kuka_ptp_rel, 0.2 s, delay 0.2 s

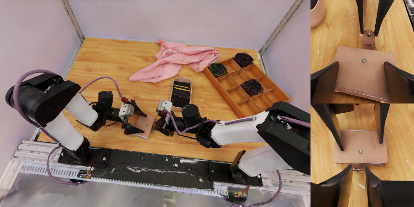R joints 56 87 20 43 -21 -9, 153 24 65, 17 91 -38, 98 -19 -1, 19. L joints -21 95 8 55 66 33, 168 82 44, -1 -98 -21, -100 2 -5, 73. Camera -116 -3 714, 50 5 -86, 11 -99 0

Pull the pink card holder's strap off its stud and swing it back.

R: PTP_REL {A1 -0.14, A2 0.14, A3 -0.46, A4 0.52, A5 -0.13, A6 -0.17}
R: GRIP(0.0)
L: GRIP(71.9)
